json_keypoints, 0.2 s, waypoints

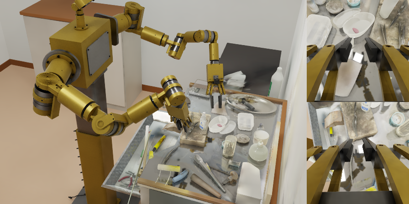R 542 -179 135, 7 43 -90, 99 -16 0, 22. L 636 134 77, 24 -56 -79, -92 -38 -1, 30. Camera 867 -1473 1190, -28 78 -56, 94 34 0
{"right": {"points": [533.8, -231.2, 242.7, 521.2, -176.1, 134.9, 562.3, -182.7, 134.7]}, "left": {"points": [607.6, 201.0, 172.6, 613.1, 124.4, 77.1, 659.2, 143.5, 77.4]}}

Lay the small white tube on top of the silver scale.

{"right": {"points": [533.9, -230.2, 242.7, 520.8, -175.3, 134.8, 562.6, -181.9, 134.6]}, "left": {"points": [622.2, 217.5, 158.6, 629.5, 139.9, 63.7, 676.6, 161.3, 64.0]}}
